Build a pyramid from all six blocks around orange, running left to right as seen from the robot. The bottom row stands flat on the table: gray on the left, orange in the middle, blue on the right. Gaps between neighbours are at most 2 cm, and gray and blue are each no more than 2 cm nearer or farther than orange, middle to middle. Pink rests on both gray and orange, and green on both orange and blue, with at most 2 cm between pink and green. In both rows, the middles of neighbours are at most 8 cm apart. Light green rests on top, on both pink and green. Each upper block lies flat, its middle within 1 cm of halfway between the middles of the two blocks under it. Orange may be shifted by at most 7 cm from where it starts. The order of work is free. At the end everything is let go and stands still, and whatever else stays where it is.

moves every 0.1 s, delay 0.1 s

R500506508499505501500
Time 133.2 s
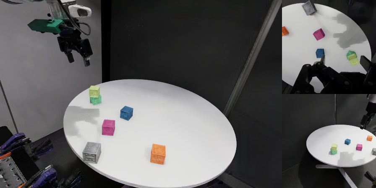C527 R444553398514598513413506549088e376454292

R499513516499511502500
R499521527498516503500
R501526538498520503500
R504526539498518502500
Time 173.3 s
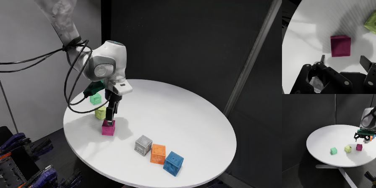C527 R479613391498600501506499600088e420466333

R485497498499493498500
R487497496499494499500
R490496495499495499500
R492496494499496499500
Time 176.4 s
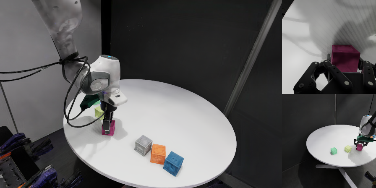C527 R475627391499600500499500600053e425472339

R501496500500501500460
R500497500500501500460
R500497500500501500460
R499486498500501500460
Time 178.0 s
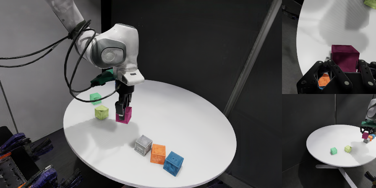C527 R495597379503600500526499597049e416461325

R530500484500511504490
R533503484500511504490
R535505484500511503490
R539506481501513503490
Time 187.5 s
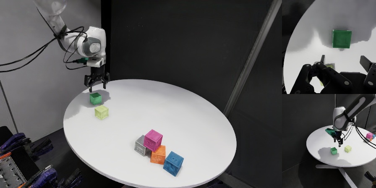C527 R447608450497600502572501569088e409478357

R493511512499502497500
R496509510499501497500
R497508508499501497500
R497507508499501497500
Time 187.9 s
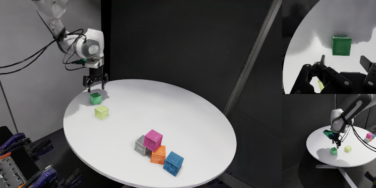C527 R444611453497600502573501568088e408480360

R496507508499501497500
R495508508499501497500
R496507507499501497500
R498506505499501497500
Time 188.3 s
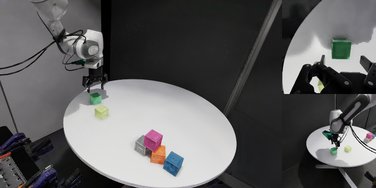C527 R443612455498600502574501568088e408482361

R500504503499501497500
R501503502
R502502501
R502502501
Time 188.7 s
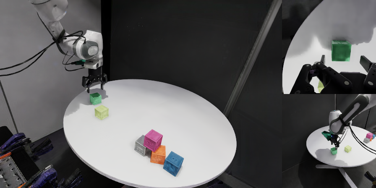C527 R442612456498600502574501567088e408482362

R501502500
R501502500
hold
hold
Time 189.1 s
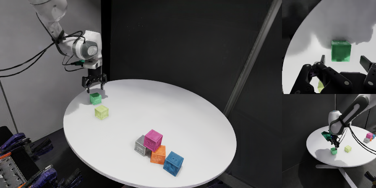C527 R442613456500600501574500567088e407483362

hold
hold
hold
hold
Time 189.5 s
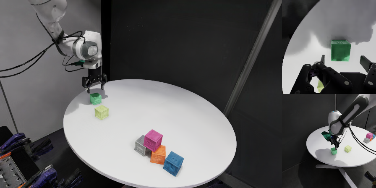C527 R443613456500600501574499567088e407483363

hold
R500507502
R501514504
R501525504
R500533503
R500534503
R500531503
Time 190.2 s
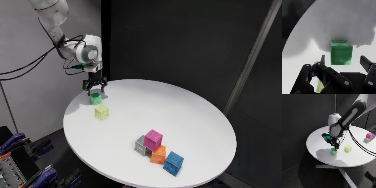C527 R443621456501600500574499567088e408487365

R500522503500499501460
R500514503500499501460
R499505502500499501460
R499500501500499501460
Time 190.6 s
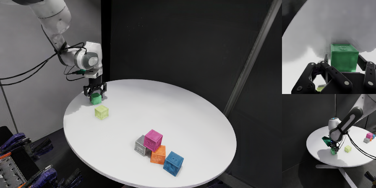C527 R443627456500600500574500567064e409490368

R498498500500499501460
R498497498500499501460
R498498498500499501460
R498499498500499501460
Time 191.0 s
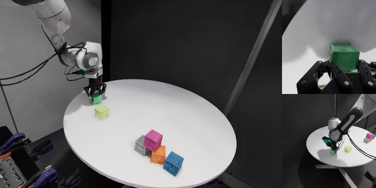C527 R443626456501600500574500567049e409490368

R497488495500499501460
R496478493
R497459492
R498442489
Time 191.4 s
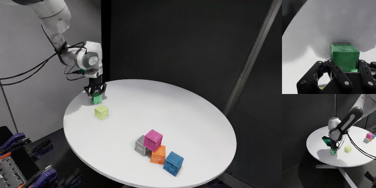C527 R443624457501600501574499567049e408488366

R501428482499497501490
R504420476498497501490
R511420468498496502490
R517424463498495502490
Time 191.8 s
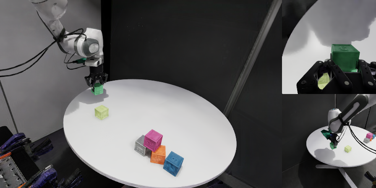C527 R446604457501600502574498567049e407480360

R526436453498495502490
R532447445498495502490
R533465442499495502490
R530478443499495502490
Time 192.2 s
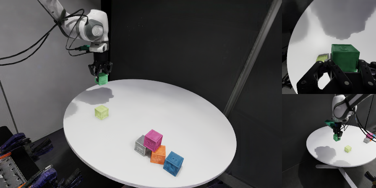C527 R457587447502600501572498569049e407471350

R526487446499495503490
R513492460499496503490
R513495462499496503490
R514496462500496502490
